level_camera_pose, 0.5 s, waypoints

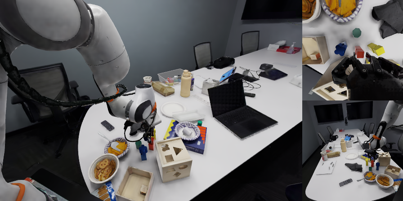R -45 590 504, 1 100 1, 31 -1 95, 46. Camera 683, -4 55 84, 100 7 0
R489648376501600501531499595046

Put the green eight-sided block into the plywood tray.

R474640378500600500539500592060
